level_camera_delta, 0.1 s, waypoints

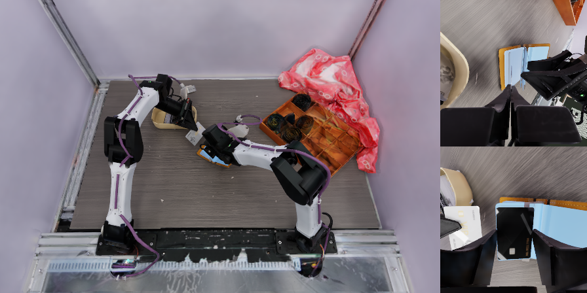R -33 920 522, -7 71 70, 73 52 -44, 57. L -114 888 586, 79 60 -7, 55 -76 -34, 1. Camera 966, -1 87 49, 100 2 0

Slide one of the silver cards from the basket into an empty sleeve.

R500501499500500499498 L508514498507499508499
